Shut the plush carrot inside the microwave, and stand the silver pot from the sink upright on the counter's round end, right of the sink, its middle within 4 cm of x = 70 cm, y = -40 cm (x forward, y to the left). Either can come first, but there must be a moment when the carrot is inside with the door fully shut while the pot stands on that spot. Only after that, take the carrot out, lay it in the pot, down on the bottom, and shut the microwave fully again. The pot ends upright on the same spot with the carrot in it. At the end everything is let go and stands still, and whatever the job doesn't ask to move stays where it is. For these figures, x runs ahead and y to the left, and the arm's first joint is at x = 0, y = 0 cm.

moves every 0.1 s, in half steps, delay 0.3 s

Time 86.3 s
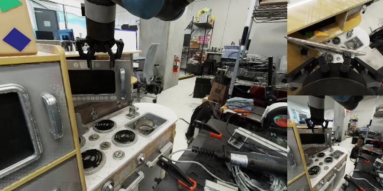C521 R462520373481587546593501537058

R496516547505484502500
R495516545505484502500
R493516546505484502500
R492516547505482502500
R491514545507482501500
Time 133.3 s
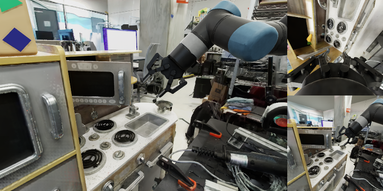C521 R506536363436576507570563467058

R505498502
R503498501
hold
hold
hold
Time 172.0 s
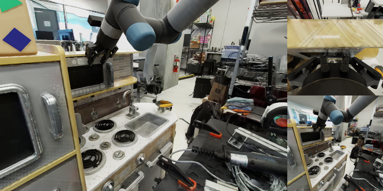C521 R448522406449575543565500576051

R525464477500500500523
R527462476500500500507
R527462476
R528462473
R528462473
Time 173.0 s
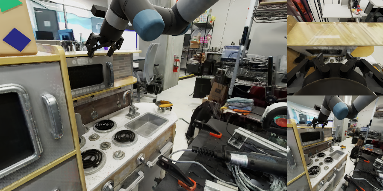C521 R454514401449575543565500576085

R528462473
R528462473
R528462473
R528462473
R528464473
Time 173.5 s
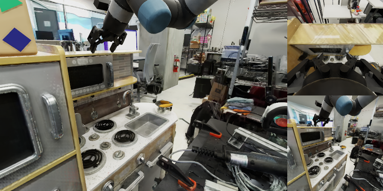C521 R457509398449575543565500576085

R528464473
R528464473
R528464473
R528464473
R528464473
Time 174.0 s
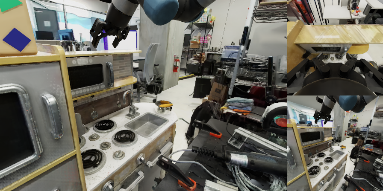C521 R460504396449575543565500576085

R524472479
R517480484
R512486488
R507492491
R505494491
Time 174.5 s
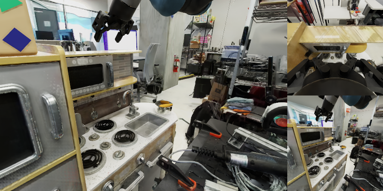C521 R464499393449575543565500576085

R504496494
R502498495
hold
hold
hold
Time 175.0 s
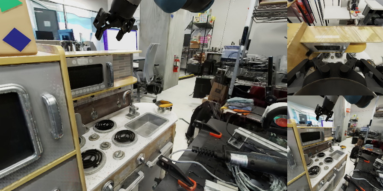C521 R465498392449575543565500576085

hold
hold
hold
hold
hold
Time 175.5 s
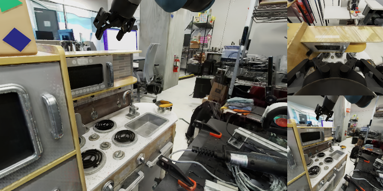C521 R465498391449575543565500576085

hold
hold
hold
hold
hold
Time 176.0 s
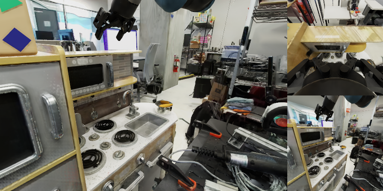C521 R465498391449575543565500576085

hold
hold
hold
hold
hold
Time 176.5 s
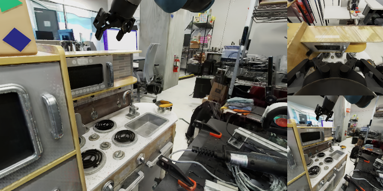C521 R465498392449575543565500576085

done
